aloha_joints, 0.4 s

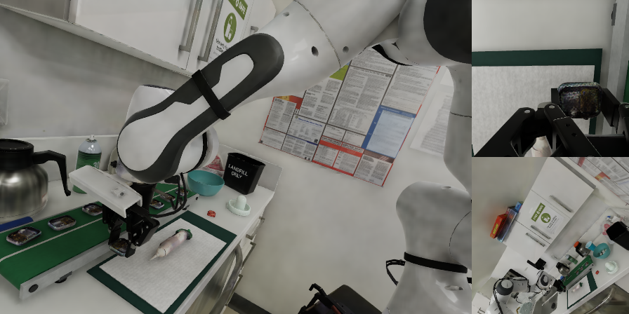R joints 60 26 -23 -121 16 145 89, 463 356 67, 1 2 -100, 90 43 2, 46. Camera 35 532 432, 69 -69 -23, -63 -72 29
[1.049, 0.448, -0.394, -2.116, 0.287, 2.538, 1.560, 0.53]

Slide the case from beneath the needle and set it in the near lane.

[0.835, 0.574, -0.403, -1.828, 0.283, 2.350, 1.370, 0.07]
